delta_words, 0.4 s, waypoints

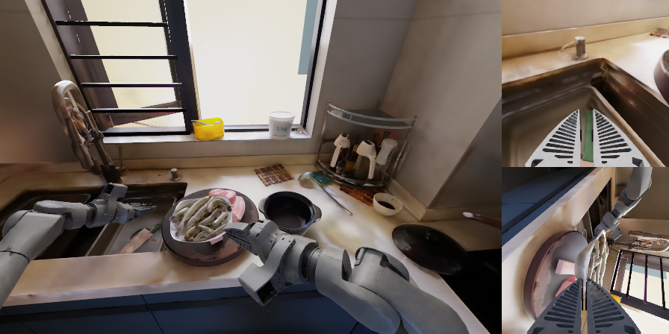R -52 424 351, -66 41 63, -40 -90 16, 5. L -410 601 614, 32 60 73, 92 0 -40, 19. Base. Camera 580, 1 54 84, 100 -1 0

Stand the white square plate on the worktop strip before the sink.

R left 8 down 1 near 3 ccw 1 close 5 L open 1 B500500500
